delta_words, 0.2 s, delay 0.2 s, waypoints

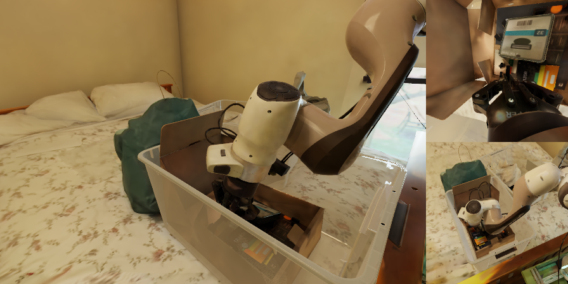R 33 394 400, -22 96 20, 71 29 -64, 10. Camera 441, 0 42 91, 100 1 0

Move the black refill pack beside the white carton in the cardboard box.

R right 2 down 14 tipnear 2 tipright 2 open 11
